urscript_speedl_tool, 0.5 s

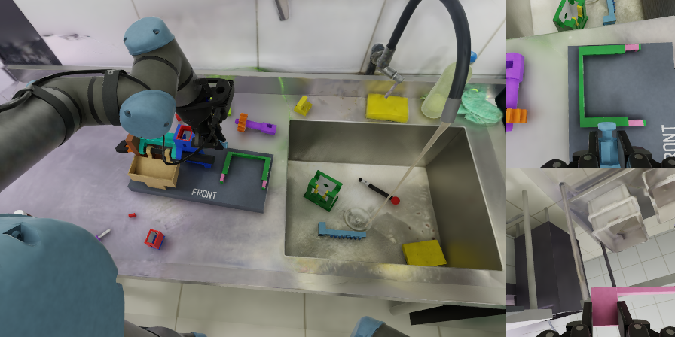R -246 702 -372, -81 51 28, -42 -19 -89, 25. L -108 640 424, 27 96 -5, -19 0 -98, 19. Camera 1020, -4 88 48, 100 4 0

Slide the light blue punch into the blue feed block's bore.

speedl(in_tool([0.000, 0.000, 0.000, 0.00, 0.00, 0.00]), a=5) # right
rq_move(255) # right
speedl(in_tool([-0.010, 0.000, -0.003, 0.00, 0.00, 0.00]), a=5) # left
rq_move(255) # left
